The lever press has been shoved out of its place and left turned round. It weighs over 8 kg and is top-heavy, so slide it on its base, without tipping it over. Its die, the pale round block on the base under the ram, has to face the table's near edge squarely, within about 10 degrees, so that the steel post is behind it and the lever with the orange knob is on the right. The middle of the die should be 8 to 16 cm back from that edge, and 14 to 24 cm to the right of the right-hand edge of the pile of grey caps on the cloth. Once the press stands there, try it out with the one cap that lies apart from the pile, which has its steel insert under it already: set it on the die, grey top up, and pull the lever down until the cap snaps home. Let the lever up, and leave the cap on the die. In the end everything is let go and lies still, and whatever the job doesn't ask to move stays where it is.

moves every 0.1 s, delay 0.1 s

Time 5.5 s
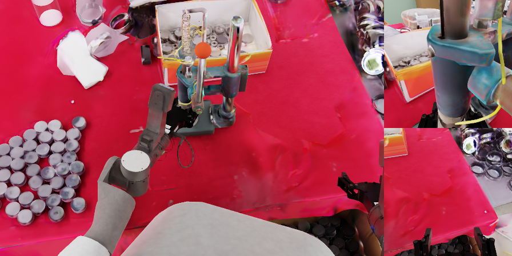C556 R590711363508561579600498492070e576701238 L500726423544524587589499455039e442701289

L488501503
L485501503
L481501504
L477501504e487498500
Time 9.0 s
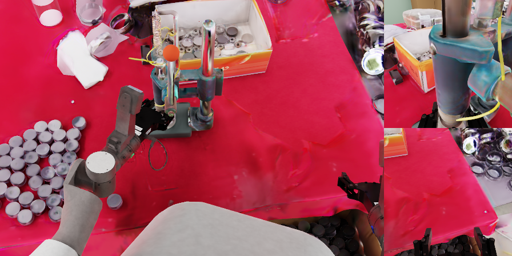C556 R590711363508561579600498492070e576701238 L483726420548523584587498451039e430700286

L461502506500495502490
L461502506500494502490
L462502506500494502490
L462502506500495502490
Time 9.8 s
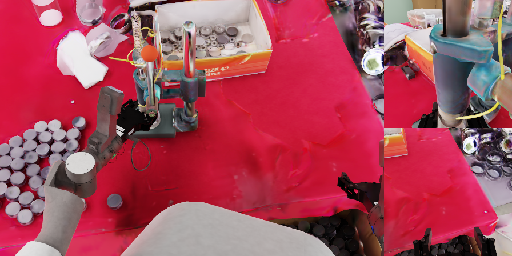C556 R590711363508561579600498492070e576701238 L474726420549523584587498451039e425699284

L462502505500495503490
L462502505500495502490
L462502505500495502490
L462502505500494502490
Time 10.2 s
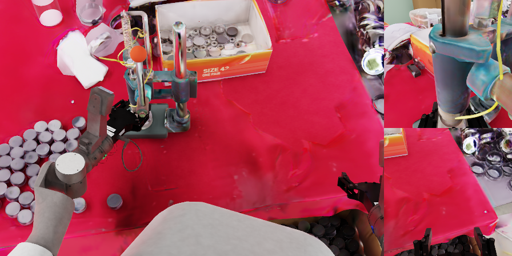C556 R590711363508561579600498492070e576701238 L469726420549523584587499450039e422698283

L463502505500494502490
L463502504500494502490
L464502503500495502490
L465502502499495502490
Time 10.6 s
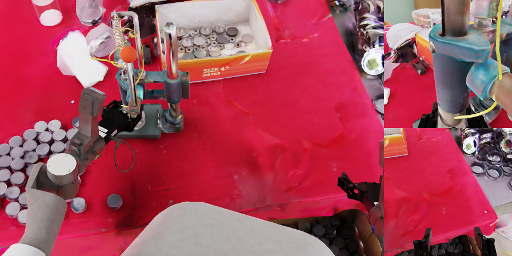C556 R590711363508561579600498492070e576701238 L465726419548523585587499451039e421697282

L467502501499495502490
L470502500500495502490
L472502499500495502490e498500493
L475502497500495502490
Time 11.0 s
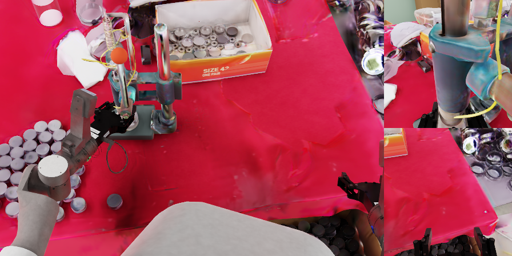C556 R590711363508561579600498492070e576701238 L461726418547523585587499451039e419697281

L478502496500495501490
L481502495500496501490
L484502494499497501490
L487502493
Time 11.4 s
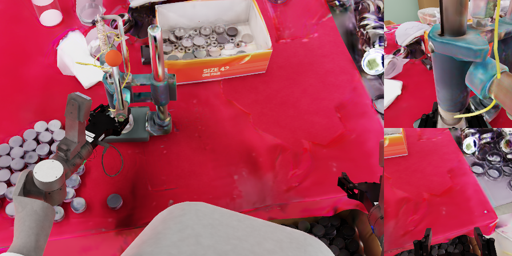C556 R590711363508561579600498492070e576701238 L458726416545524586588499453039e419697278

L489502491
L492502490
L495502490
L500500500500500500490
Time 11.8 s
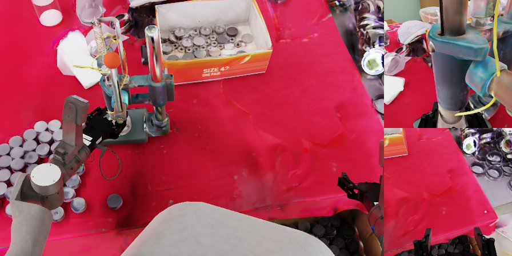C556 R590711363508561579600498492070e576701238 L456726414544524587589500455039e418697276

L500500500
L500500501
L501500502
L499500507
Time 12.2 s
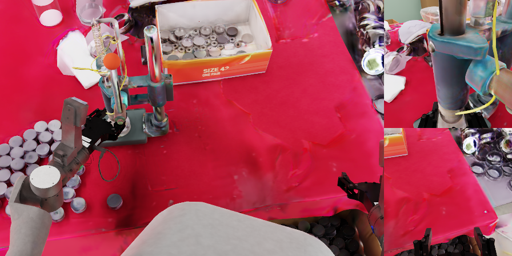C556 R590711363508561579600498492070e576701238 L456726413544524586589500454039e418697275

L499499506
L499499507
L499499505
L498499501
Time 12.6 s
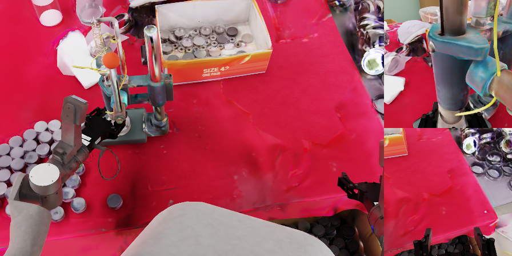C556 R590711363508561579600498492070e576701238 L456726414545524586589500454039e418697276

L498498500
L498498499
L498498499
L498498500
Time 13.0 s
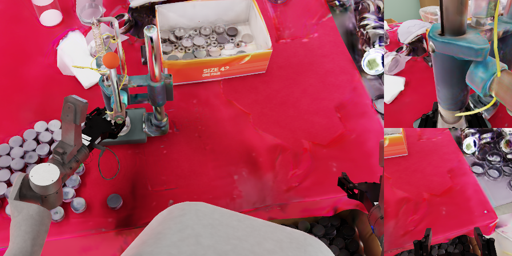C556 R590711363508561579600498492070e576701238 L456726414545524586589499454039e418697276

L498498500
L498498500
L498498500500499500514
L498498500500499500513
L498498500501499500511
hold
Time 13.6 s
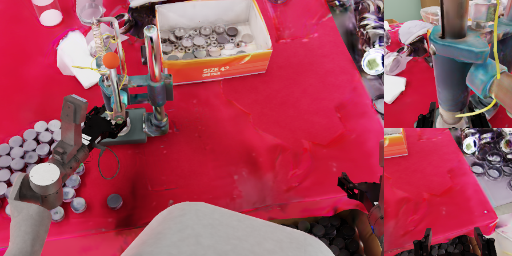C556 R590711363508561579600498492070e576701238 L456725414544524587589500455050e418697276

hold
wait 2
L502501501500507501500
L504501501500514501500
L502499504501521501500
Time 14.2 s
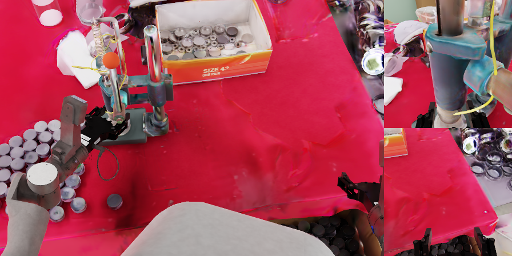C556 R590711363508561579600498492070e576701238 L457726414552524582584500446050e416695280

L503500504501527501500
L502501505500529501500
L503500505500529501500
L502499505500522501500
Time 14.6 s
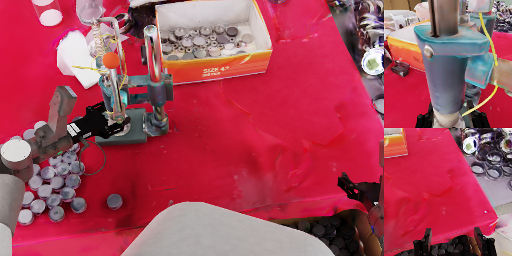C556 R590711363508561579600498492070e576701238 L460727413581524554555500417051e412688296

L500498504500516501500
L499498503500508500500
L499498504
hold
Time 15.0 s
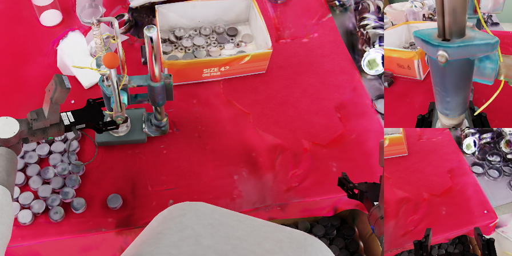C556 R590711363508561579600498492070e576701238 L459726414587524542544500410051e414683309

hold
hold
L502500500500501500494
L503500500500502500494
L502500500500501500488
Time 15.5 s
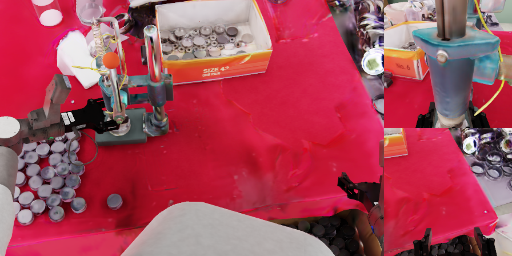C556 R590711363508561579600498492070e576701238 L460726414588524541542500409045e414683310

L500500500500500500488
L500500500500500501488
L500500499500500500488
L500500499500501500494
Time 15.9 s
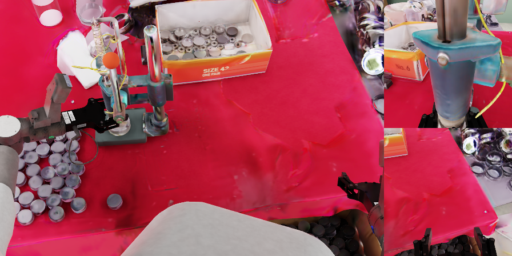C556 R590711363508561579600498492070e576701238 L460726414588524541543500409038e415683310

L500500499500501500494
L501500496500500500494
L502501493500500500504
L503501487
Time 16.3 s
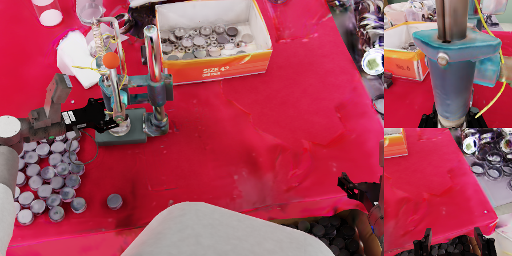C556 R590711363508561579600498492070e576701238 L460726414587524543544500410038e413683308

L505501482e485500482
L507501476e481500477
L509502472500503502500
L512502469500503501500
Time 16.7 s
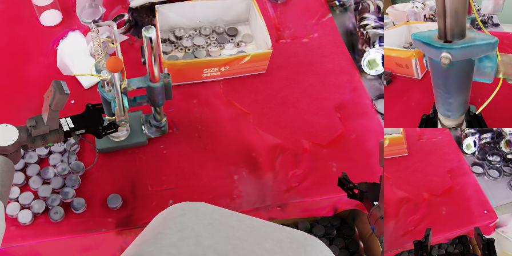C556 R590711363508561579600498492070e576701238 L459726407586524545546501411038e407684300

L514502468500503500500
L514502469500502500500
L514502471499500500500
L514502474499496499500
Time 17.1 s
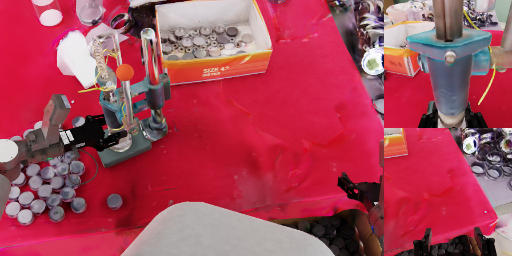C556 R590711363508561579600498492070e576701238 L461726400584524548549501413039e403685290

L515502475499494499500
L516503475499492500500
L518503475499490500500
L521502474499489499500
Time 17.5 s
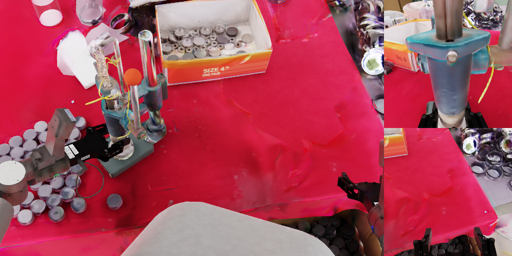C556 R590711363508561579600498492070e576701238 L462726396575525562564502423039e402686276

L524502473499489499500
L528502474499488498500
L530502475499488498500
L533502478499487498500
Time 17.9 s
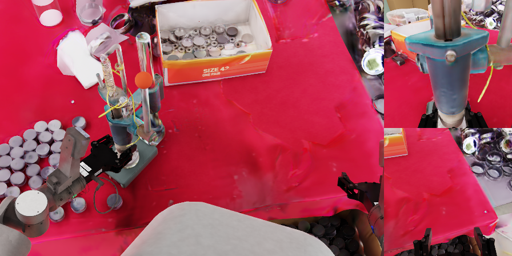C556 R590711363508561579600498492070e576701238 L466726391558524578580503440039e406688263

L535502479499487498500
L538502481498487497500
L539502482498487497500
L540502484499488497500
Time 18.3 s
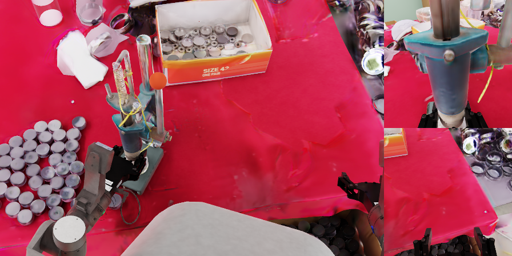C556 R590711363508561579600498492070e576701238 L471726387535524591593504463039e418693253

L540502487499488497500
L541502489498488496500
L541502491498489496500
L542502493499494497500
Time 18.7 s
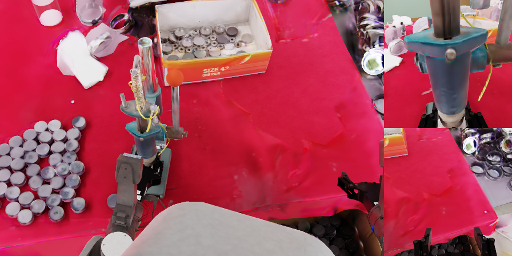C556 R590711363508561579600498492070e576701238 L479726384513523596599503486039e432698250

L542502494499497498500
L541502496e510506513
L539501497499502497500e502505516
L500500500500500500500
